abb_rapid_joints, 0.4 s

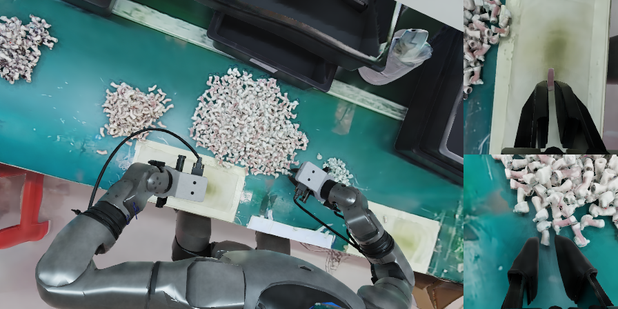R joints -24 -48 40 -29 8 54 40, 199 -72 9, 15 52 -84, 97 -26 1, 16. L joints 29 82 -5 -24 -15 -1 -43, 113 183 41, 5 -55 -84, -100 -7 -2, 7. Camera 162 241 735, 6 -20 -98, 27 -94 20
T_ROB_R: MoveAbsJ [-24.3,-48.0,39.8,-29.4,8.1,54.2,39.6], vmax, fine, tool0;
T_ROB_R: g_MoveTo 15.7;
T_ROB_L: MoveAbsJ [28.8,81.5,-4.9,-24.1,-15.1,-1.0,-43.2], vmax, fine, tool0;
T_ROB_L: g_MoveTo 6.7;

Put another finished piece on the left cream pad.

T_ROB_R: MoveAbsJ [-24.0,-48.0,39.9,-29.4,8.0,54.1,39.5], vmax, fine, tool0;
T_ROB_R: g_MoveTo 2.2;
T_ROB_L: MoveAbsJ [28.8,81.6,-4.9,-24.1,-15.5,-0.7,-43.2], vmax, fine, tool0;
T_ROB_L: g_MoveTo 1.4;
